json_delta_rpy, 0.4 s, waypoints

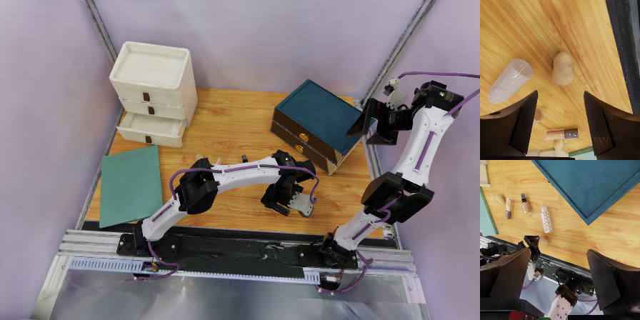R 313 -359 302, 45 45 -77, 6 -88 -48, 85. L 178 -118 75, -8 -15 -99, -86 51 -1, 64. Camera -182 6 949, 51 1 -86, 5 -100 3

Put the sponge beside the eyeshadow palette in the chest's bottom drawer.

{"right": {"position": {"x": 0.1, "y": -0.2, "z": -0.3}, "rotation": {"roll": 0.0, "pitch": 0.1, "yaw": 0.0}}, "left": {"position": {"x": -8.5, "y": -3.6, "z": -58.5}, "rotation": {"roll": -0.2, "pitch": 0.2, "yaw": 1.1}, "grip": 0.75}}
